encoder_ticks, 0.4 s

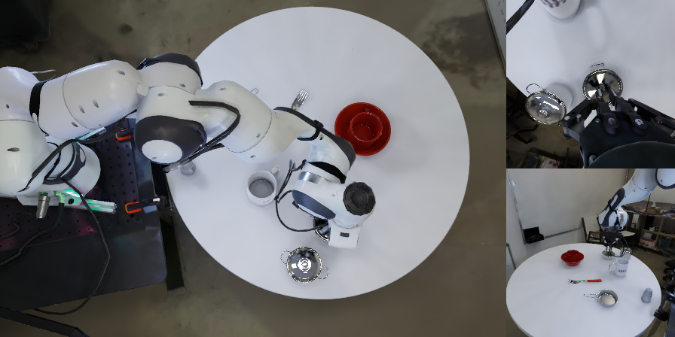R joints -2 62 -23 -83 30 139 28, 657 -246 64, 0 0 -100, 90 44 0, 22. Camera 399 -397 1415, 5 25 -97, 98 -19 0
2030,2757,1786,1105,2395,3635,2362,22

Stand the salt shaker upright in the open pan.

2087,2639,1753,958,2403,3648,2413,62
